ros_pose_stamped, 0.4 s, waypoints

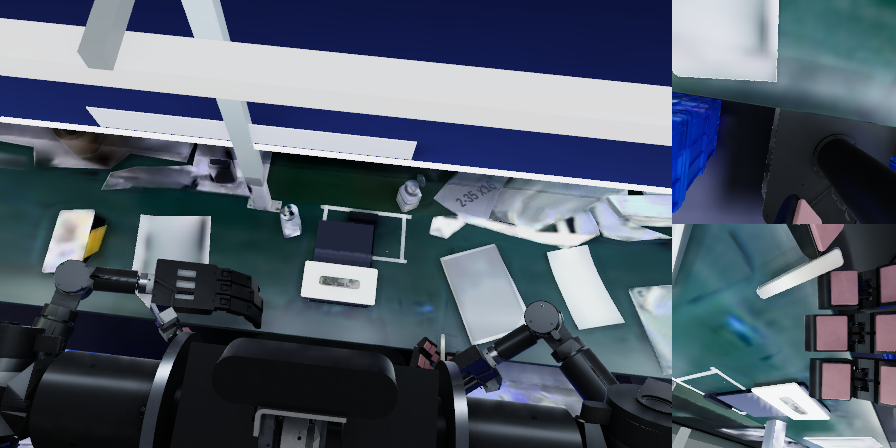R 192 -288 16, -21 4 -98, 5 100 3, 17, tips -21 94 158, -31 114 143, -40 128 115, -37 147 90. L 187 295 162, -79 -47 -39, -60 48 64, 117, tips -33 -93 162, 55 -217 211, 50 -243 185, 42 -260 153. Camera 22 -24 1405, 34 2 -94, 11 -99 2
right_pose: {position: {x: 0.1921, y: -0.2884, z: 0.0162}, orientation: {x: -0.023, y: -0.994, z: -0.019, w: 0.105}}
right_gripper: {position: 0.0174}
right_thumb: {thumb_x: -0.0213, thumb_y: 0.0937, thumb_z: 0.1577}
right_index: {index_x: -0.0306, index_y: 0.1138, index_z: 0.1433}
right_middle: {middle_x: -0.0399, middle_y: 0.1284, middle_z: 0.1149}
right_ring: {ring_x: -0.0371, ring_y: 0.1472, ring_z: 0.0899}
left_pose: {position: {x: 0.1866, y: 0.2948, z: 0.1623}, orientation: {x: 0.505, y: -0.663, z: -0.064, w: 0.548}}
left_gripper: {position: 0.1171}
left_thumb: {thumb_x: -0.0326, thumb_y: -0.0927, thumb_z: 0.1622}
left_index: {index_x: 0.0550, index_y: -0.2171, index_z: 0.2109}
left_middle: {middle_x: 0.0499, middle_y: -0.2426, middle_z: 0.1848}
left_ring: {ring_x: 0.0421, ring_y: -0.2600, ring_z: 0.1530}

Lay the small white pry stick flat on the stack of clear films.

right_pose: {position: {x: 0.2122, y: -0.3031, z: 0.0649}, orientation: {x: -0.047, y: -0.990, z: -0.028, w: 0.132}}
right_gripper: {position: 0.0168}
right_thumb: {thumb_x: -0.0218, thumb_y: 0.0934, thumb_z: 0.1581}
right_index: {index_x: -0.0313, index_y: 0.1141, index_z: 0.1436}
right_ring: {ring_x: -0.0371, ring_y: 0.1471, ring_z: 0.0897}
left_pose: {position: {x: 0.1867, y: 0.2945, z: 0.1624}, orientation: {x: 0.505, y: -0.663, z: -0.064, w: 0.548}}
left_gripper: {position: 0.1168}
left_thumb: {thumb_x: -0.0325, thumb_y: -0.0928, thumb_z: 0.1621}
left_index: {index_x: 0.0555, index_y: -0.2173, index_z: 0.2109}
left_middle: {middle_x: 0.0497, middle_y: -0.2425, middle_z: 0.1848}
